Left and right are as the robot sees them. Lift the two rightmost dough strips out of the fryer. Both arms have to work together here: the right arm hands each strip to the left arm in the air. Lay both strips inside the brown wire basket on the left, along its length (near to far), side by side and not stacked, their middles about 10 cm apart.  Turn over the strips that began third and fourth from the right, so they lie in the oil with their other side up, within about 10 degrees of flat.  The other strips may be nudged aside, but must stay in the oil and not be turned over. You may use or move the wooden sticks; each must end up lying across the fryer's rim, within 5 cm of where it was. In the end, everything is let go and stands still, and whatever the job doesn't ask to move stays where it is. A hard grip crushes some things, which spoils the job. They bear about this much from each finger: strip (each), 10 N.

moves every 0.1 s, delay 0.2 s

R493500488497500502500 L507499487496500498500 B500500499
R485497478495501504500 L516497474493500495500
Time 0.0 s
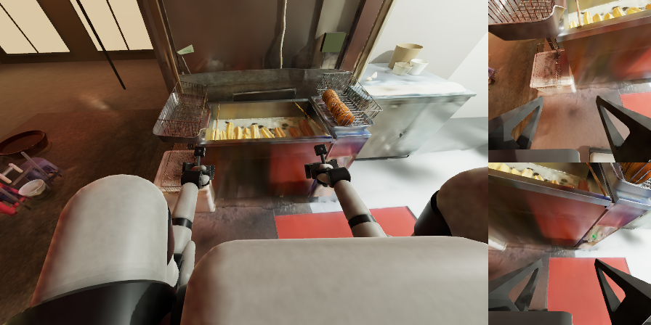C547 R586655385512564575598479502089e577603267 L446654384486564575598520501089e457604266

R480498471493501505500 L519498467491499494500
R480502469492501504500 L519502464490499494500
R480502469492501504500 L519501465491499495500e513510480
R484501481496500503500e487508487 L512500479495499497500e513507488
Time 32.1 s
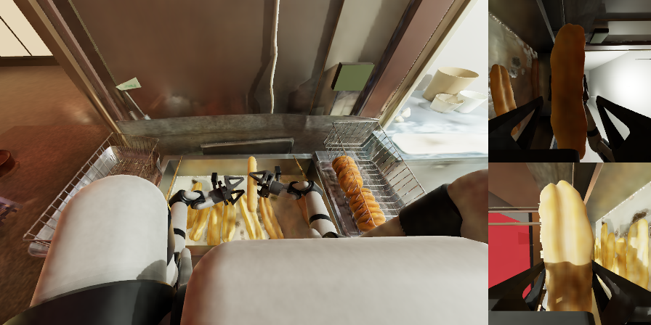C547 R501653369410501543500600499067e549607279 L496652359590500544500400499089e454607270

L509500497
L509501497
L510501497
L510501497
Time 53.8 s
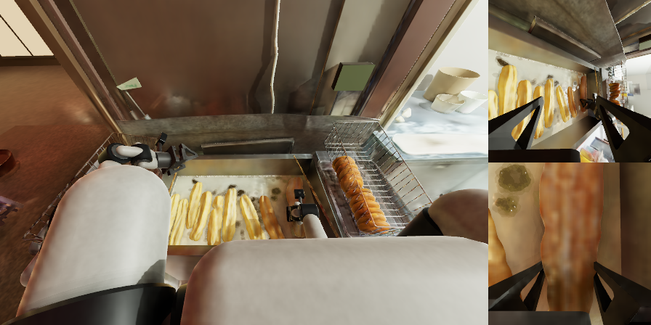C547 R560703351510590542599491495071e548614261 L442627373560559554571430499088e425587269

R484486504501499509500 L530511501500501486500
R484479504501500513500 L529514500500500485500
R486481504501500511500 L526513499499500488500
R483484501501500512500 L527517496498501488500
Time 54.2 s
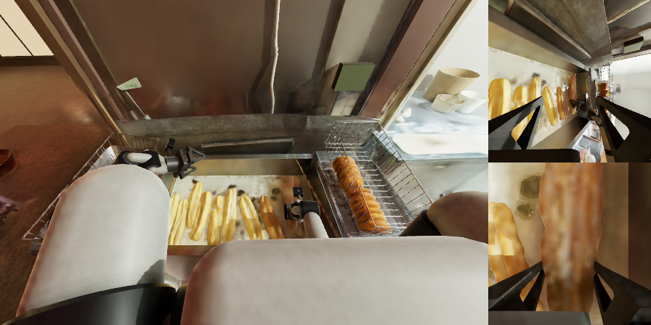C547 R555699352501591542600501496071e548614259 L453631373570547553557418498088e428590270

R479484498500500515500 L528518497499500486500
R483486499500500513500 L525518497499500488500
R483485500501500512500 L526517496499501488500
R489491498501500508500e502501495 L515512498500500493500e507505502
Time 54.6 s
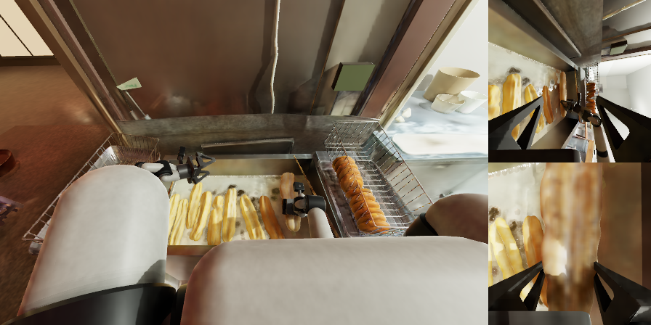C547 R549691353486589543598518496071e548615257 L464637372578534552540409499088e432594271

R487489498501500510500 L520514497499500491500
R486490497500500510500 L519511499500500491500
R487488499500500510500 L526517496499501488500
R493494499500500506500e502500499 L517510498500501492500e509503506
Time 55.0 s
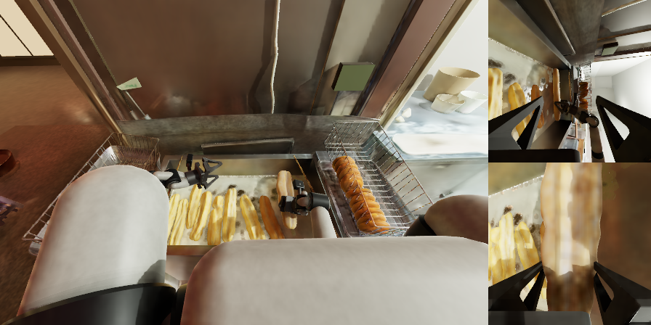C547 R545687353476586544596529496071e549615256 L470641372582524552529404499088e435596272

R491494499500500506500 L519512498500501492500
R491494499500500505500 L518509500500500491500
R490491500501500507500 L526516497499501488500
R492494499500500506500e503501498 L519510498500501493500e511500510
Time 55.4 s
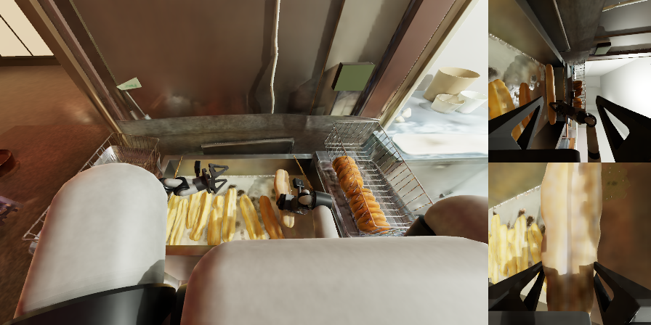C547 R541684354468584545592538496071e549615256 L478646370585513551515401499088e439597274

R490493498500500507500 L521510499500501492500
R488491499500500508500 L512503503501500494500
R486488500501500510500 L508504500
R490492499500500507500e501500499 L503500500e501501499
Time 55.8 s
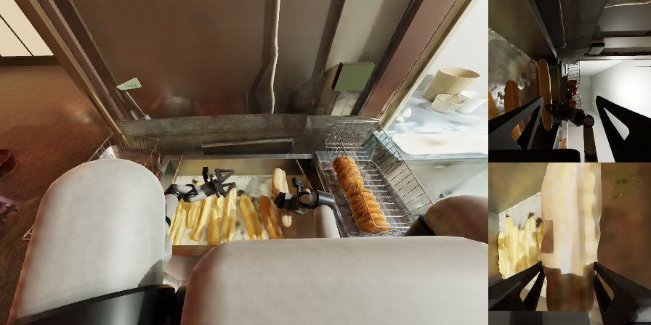C547 R537681354460580545589546496071e549615255 L486651369586500551500400500088e444597279

R489492499500501507500
R493495499500500505500e503500499 Le500500500
R492492500501500507500
R486489500501500512500
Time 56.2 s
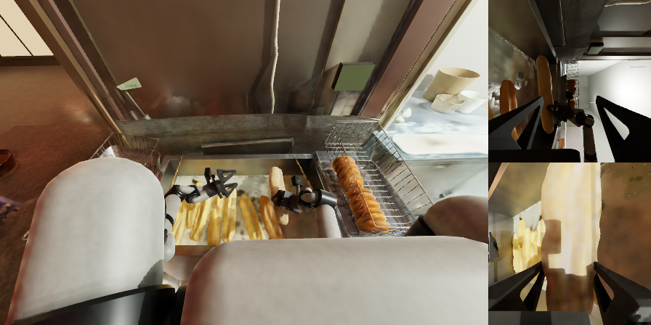C547 R533677354453575546584555496071e549615255 L487652369586499550499400499088e445597281

R489492499500500510500e501500499 Le500500500
R485488500500500512500
R489492499500500509500e502500499 Le500500500
R485489501501501512500
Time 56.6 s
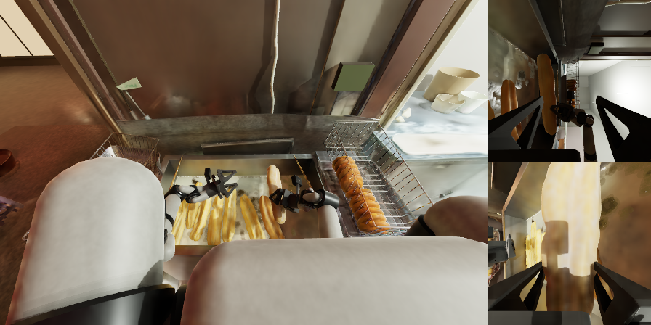C547 R530674354444569547576564496071e549615255 L487652369586499550499400500088e445597281

R480485502502501517500
R486490501501500512500e502500500 Le500500500
R484490500501500513500
R490494500500500508500e504500500 Le500500500
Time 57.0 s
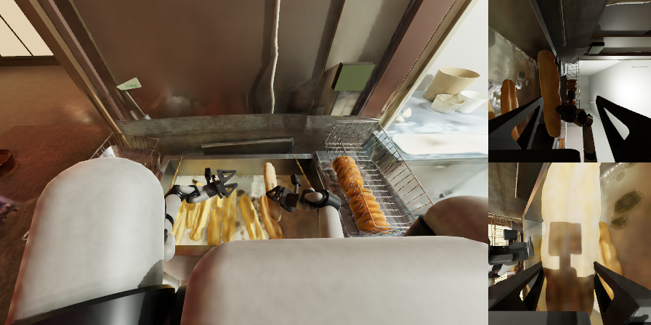C547 R524669355434558548564577496071e549615255 L488652369587499550499400500088e445597281

R485489502501500512500
R482485504502500516500
R486488502502500512500e500500502 Le500500500
R486488503501501512500
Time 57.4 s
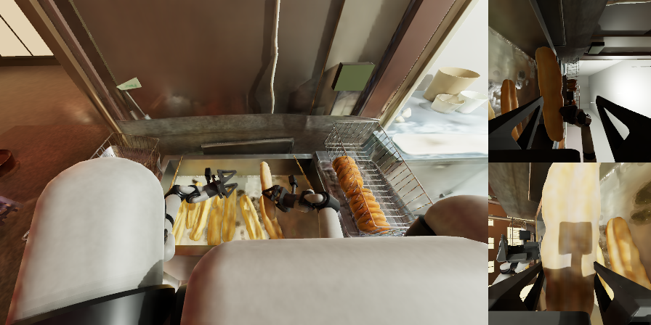C547 R519667355426547548552586496071e549615256 L488652369587499550499400500088e445597281

R489491502501500509500e502500501 Le500501500
R485487503502500513500
R481484503502500516500
R485488502501500512500
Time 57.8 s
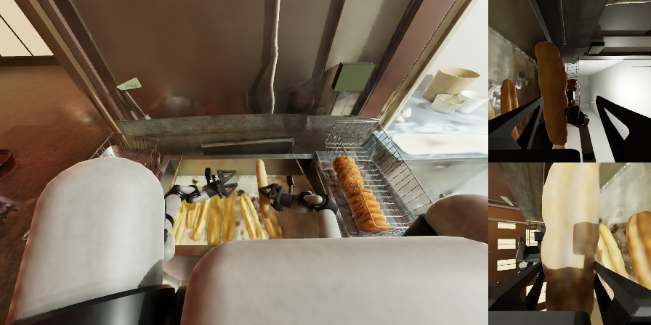C547 R514663356421535550538592496071e549615257 L488652369587499550499400500088e445597281

R493493502501500505500e502500501 Le500500500
R490490502502500508500
R486487503502500511500
R488491501501500509500e502500502 Le500500500
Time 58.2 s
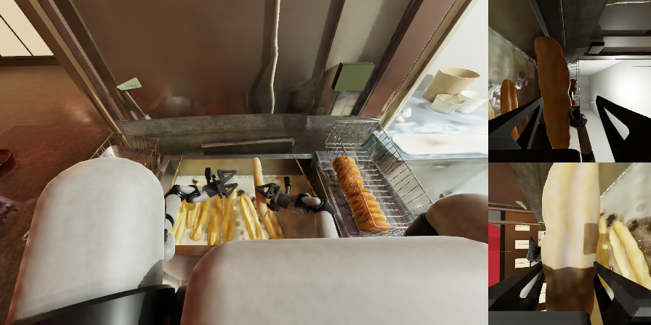C547 R510660356417523551525597497071e549615257 L488652369587499550499400500088e445597281

R489491501501500508500
R492492501501499506500
R491492500501499506500
R490491500501499507500
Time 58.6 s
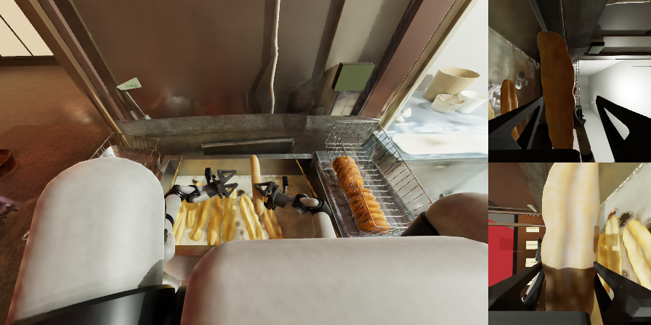C547 R507658357416514552515599498071e549614258 L488652369587499550499400500088e445597281

R489490501501500508500
R490490502501500507500
R490489502502500507500
R492492501501499505500e502500501 Le500500500
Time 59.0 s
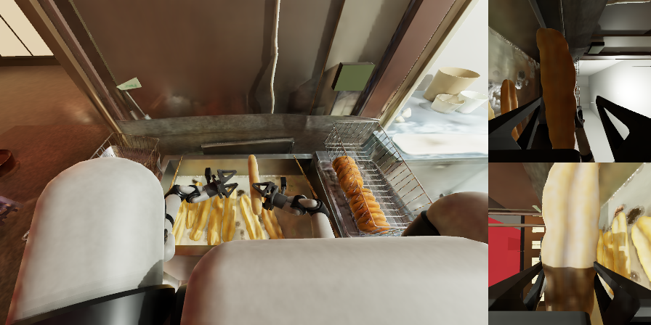C547 R505657357415509551509600498071e549614259 L488652369587499550499400500088e445597281

R492492501501499506500
R494493501501500504500
R496495500
R496497499
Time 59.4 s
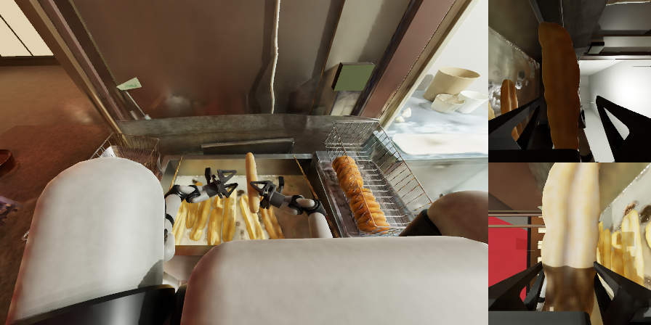C547 R502654358414503552502600498071e549614260 L488652369587499550499400500088e445597281

R497497499
R497497499
R497497499
R497498499
R498499499
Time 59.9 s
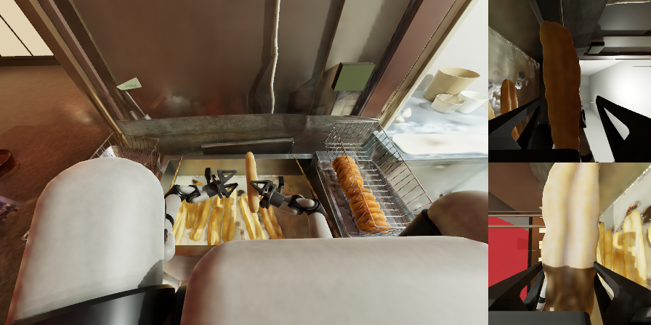C547 R502654358415502552501600499071e549614260 L488652369587499550499400500088e445597281

hold
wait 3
L508506499495500500500
L516512498490499500500
L524507499493499499500
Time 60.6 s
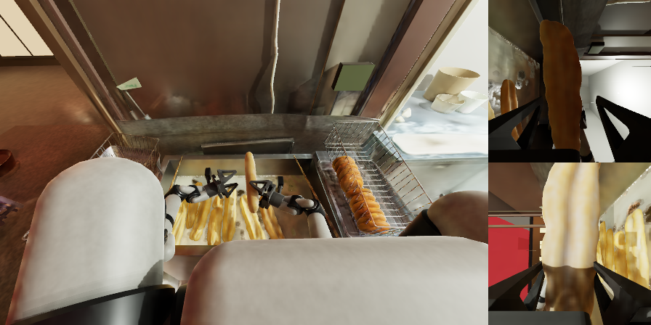C547 R501653358414501552501600499071e549614260 L488652369587500550500400501088e446597280

L524500500
L522499500
L519500500
L516499501
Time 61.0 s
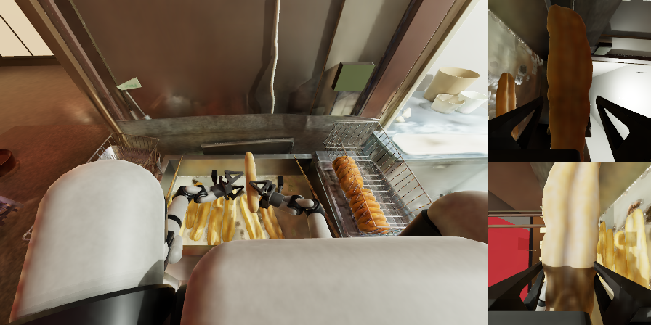C547 R501653358414501552500600499071e549614260 L496655369586505550501400508088e449599280

L512499500
L510500500
L510499500
L511499500
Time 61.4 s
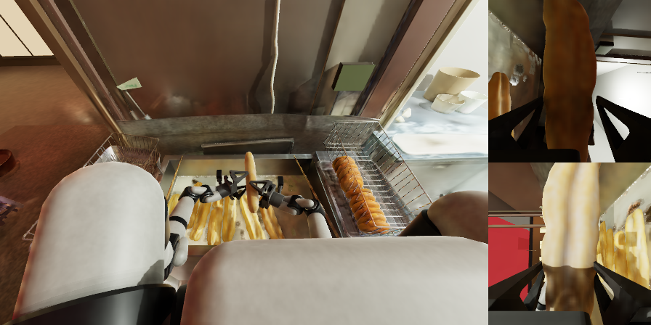C547 R501653358414501552500600499071e549614260 L500655369586505551500400508088e451601279

L511499500
L510500500
L509499500
L506499500500500499495
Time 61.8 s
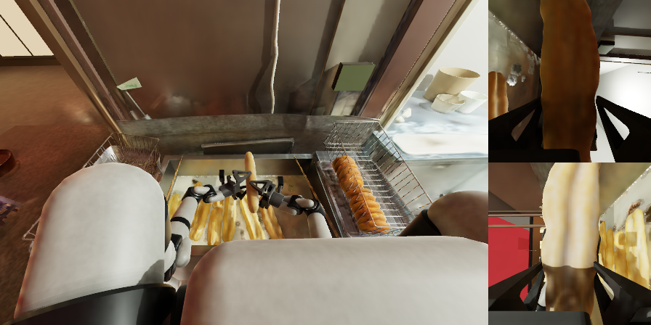C547 R501653358414501552500600499071e549614260 L503655369586505551501400508088e453602279

L504499500500500499495
L502499500500500499495
L502499500500500499495
L502499500500500500495
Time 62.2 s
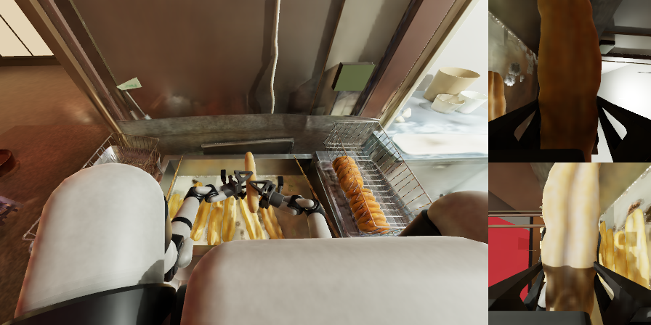C547 R501653358414501552500600499071e549614260 L505655369586504550500400508084e453602279

L502500500500500500495
L502500499500500500495
L501500499500500500495
L501501499500500500495
